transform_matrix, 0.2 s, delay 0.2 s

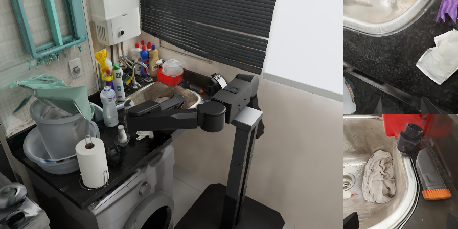R 315 -316 87, 92 -20 -34, -19 -98 5, 70. L 346 99 79, 51 -7 -86, -86 -11 -50, 33. Camera -546 1276 1097, 49 -67 -56, -81 -59 0
right matrix: 0.343 -0.193 0.919 0.315 -0.023 -0.980 -0.198 -0.316 0.939 0.047 -0.341 0.087; gripper: 0.070
left matrix: 0.057 -0.861 0.505 0.346 -0.992 -0.105 -0.067 0.099 0.111 -0.497 -0.860 0.079; gripper: 0.033

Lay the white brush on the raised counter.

right matrix: 0.339 -0.194 0.920 0.314 -0.024 -0.980 -0.198 -0.316 0.940 0.045 -0.337 0.089
left matrix: -0.062 -0.904 0.424 0.426 -0.997 0.037 -0.066 0.032 0.044 -0.427 -0.903 0.052; gripper: 0.043
